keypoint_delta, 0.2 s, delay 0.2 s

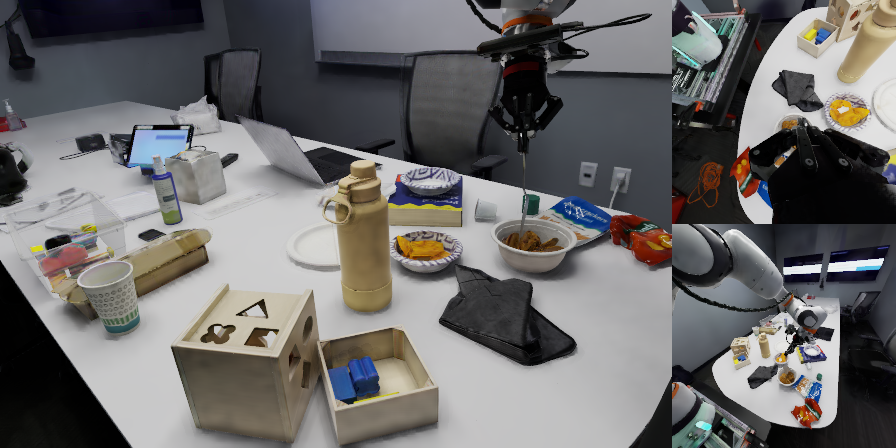R 318 253 797, -16 80 -57, -83 20 52, 4. Camera 491, -4 43 90, 100 9 0

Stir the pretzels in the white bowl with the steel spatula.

R529487543489500503497498499
